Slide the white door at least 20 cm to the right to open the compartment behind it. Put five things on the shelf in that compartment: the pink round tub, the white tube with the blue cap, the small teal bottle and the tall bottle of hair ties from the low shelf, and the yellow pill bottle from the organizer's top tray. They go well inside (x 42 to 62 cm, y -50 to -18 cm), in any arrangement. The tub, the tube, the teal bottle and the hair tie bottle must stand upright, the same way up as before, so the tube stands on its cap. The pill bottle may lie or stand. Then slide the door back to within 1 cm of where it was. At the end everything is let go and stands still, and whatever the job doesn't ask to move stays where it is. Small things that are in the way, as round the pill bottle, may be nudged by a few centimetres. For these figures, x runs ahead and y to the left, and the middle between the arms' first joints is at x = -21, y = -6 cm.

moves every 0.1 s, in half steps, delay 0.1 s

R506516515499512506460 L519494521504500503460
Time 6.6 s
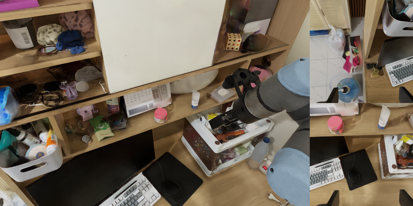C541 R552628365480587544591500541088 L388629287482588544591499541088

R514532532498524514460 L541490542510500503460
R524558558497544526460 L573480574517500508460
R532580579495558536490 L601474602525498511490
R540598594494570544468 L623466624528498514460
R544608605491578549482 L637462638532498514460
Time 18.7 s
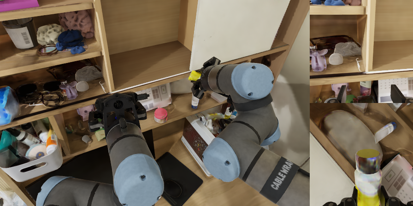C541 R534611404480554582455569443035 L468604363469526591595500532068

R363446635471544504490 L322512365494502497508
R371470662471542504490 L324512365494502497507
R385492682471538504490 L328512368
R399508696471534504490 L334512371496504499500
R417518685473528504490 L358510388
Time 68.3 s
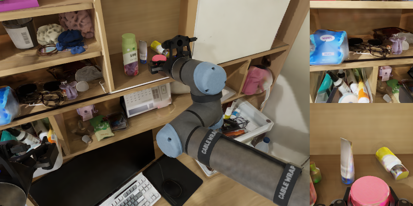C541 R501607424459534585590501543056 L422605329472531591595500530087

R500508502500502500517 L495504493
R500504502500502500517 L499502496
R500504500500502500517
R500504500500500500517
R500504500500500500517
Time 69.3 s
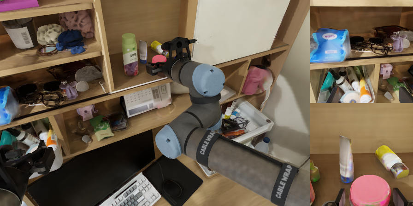C541 R501608424460534585590501543073 L421606327472531591596500529087

hold
R513488476
R527480449
R561474423502502500500
R591472405506502501500
R635476411508504501500
R670482422510506501500
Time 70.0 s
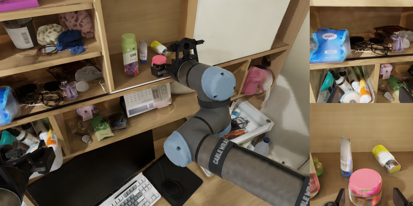C541 R507605416460533585590500543073 L421606328472531591596500529087

R696488454510508501500
R713490480510508503500
R718492513510506503460
R719494536510506503460
R719494554510506503460
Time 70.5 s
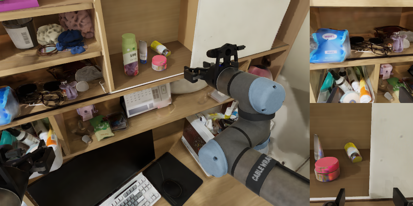C541 R532603410462529588592499540073 L421606328472531591596500529087

R717494568508506503490
R716494578508504503460
R715492583508504503460
R714492587508504503467
R714494589508504503468
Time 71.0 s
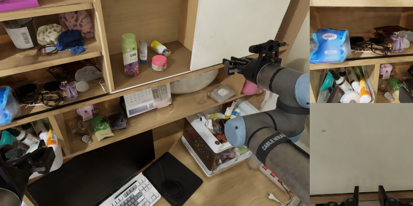C541 R567602421464525590593499537029 L421606328472531591596500529087

R714494591506504503475
R713494593506504503488
R713494595506504503500
R713496597506504503500
R709496595506504503500
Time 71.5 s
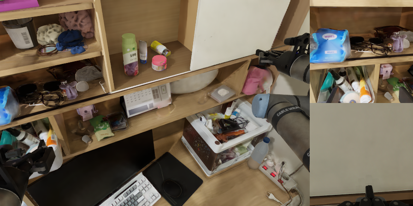C541 R599602435466521591594500535000 L421606328472531591596500529087

R703496594506504503500
R677498580506504503500
R650498569
R605500546
R567500529
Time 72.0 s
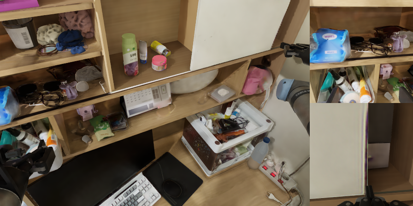C541 R627601449467518593594500533000 L421606328472531591596500529087

R536500517
R517500508
R507500505
R504500503
hold
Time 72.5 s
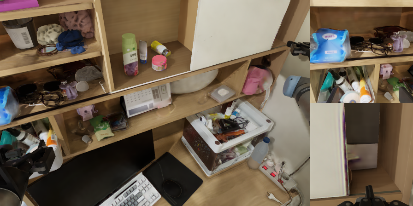C541 R633601451467517593594500533000 L421606328472531591596500529087

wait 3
R481500524500492500500
R465500548500486500500
R456500557500484500500
R452500558500486500500
R449500537500490500500
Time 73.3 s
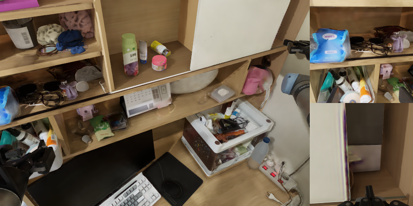C541 R630601456464518592593500537000 L421606328472531591596500529087

R447500517
R434500493
R422500477
R391498453
R361498437
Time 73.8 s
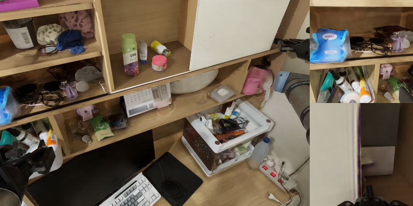C541 R622601458461518590592500540000 L421606328472531591596500529087

R337498423
R324498416
R314498410
R311498408
R309498406
